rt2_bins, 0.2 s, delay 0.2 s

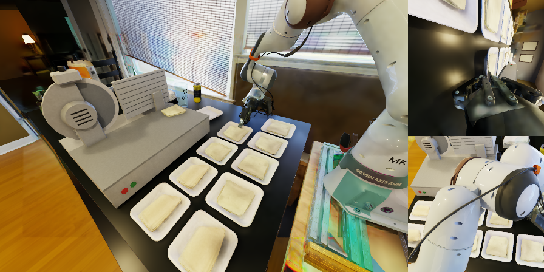R 460 -172 25, 0 82 -57, 3 57 82, 9. Camera 198 494 473, 50 -63 -59, -80 -60 -4

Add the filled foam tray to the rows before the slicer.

0 128 128 128 128 128 127 231
